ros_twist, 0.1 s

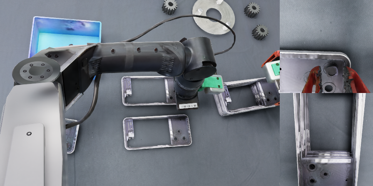R 373 -263 109, -2 19 -98, 100 9 0, 93. L 377 -46 23, 0 -18 -98, -100 1 -1, 19. Camera 163 197 696, 31 -19 -93, -9 -98 17

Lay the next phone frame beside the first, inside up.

right_twist: {linear: {x: 0.000, y: 0.000, z: 0.000}, angular: {x: 0.00, y: 0.00, z: 0.00}}
right_gripper: {position: 0.094}
left_twist: {linear: {x: 0.024, y: 0.041, z: 0.176}, angular: {x: 0.04, y: 0.00, z: -0.31}}
left_gripper: {position: 0.023}
